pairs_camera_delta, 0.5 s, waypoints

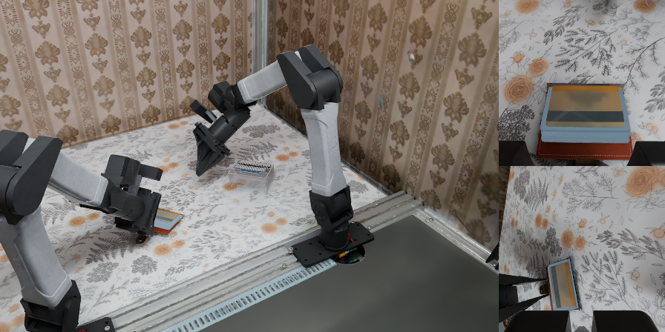R -126 15 1209, -71 70 12, 42 28 86, 0. L -251 159 1121, 22 25 94, 94 21 -27, 33. Camera 762, 0 -84 -55

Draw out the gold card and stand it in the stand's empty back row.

R: position x=-72 y=+42 z=-11 rotation rx=-1.5 ry=-13.0 rz=-10.9 | L: position x=+5 y=-22 z=-9 rotation rx=+0.7 ry=+1.7 rz=-0.4 grip=-33
